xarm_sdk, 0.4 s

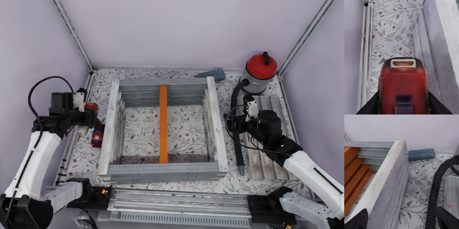R 323 -222 229, 79 40 -45, 38 -91 -15, 94. L 298 398 215, 60 -3 -80, -5 -100 1, 56. Camera -99 15 955, 49 3 -87, 5 -100 -1
right.set_servo_cartesian([322.8, -222.2, 228.5, -161.2, -61.4, 5.7])
right.set_gripper_position(850)
left.set_servo_cartesian([298.0, 397.9, 214.7, 179.6, -37.2, -2.3])
left.set_gripper_position(506)

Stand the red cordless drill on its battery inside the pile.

right.set_servo_cartesian([322.9, -222.2, 228.6, -161.2, -61.4, 5.7])
left.set_servo_cartesian([318.3, 400.8, 270.8, 180.5, -47.9, -2.9])
left.set_gripper_position(325)
